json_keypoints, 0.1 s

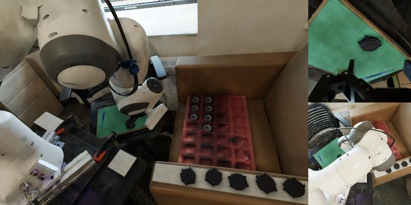R 399 -26 -159, -2 56 -83, -100 4 5, 78. Camera 21 -546 545, 52 48 -71, 52 -83 -19
{"arm": {"points": [401.3, -92.7, -60.0, 447.9, -27.4, -161.8, 350.2, -23.9, -157.2]}}

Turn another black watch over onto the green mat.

{"arm": {"points": [383.7, -119.6, -16.0, 425.6, -72.8, -129.7, 327.5, -61.7, -117.8]}}
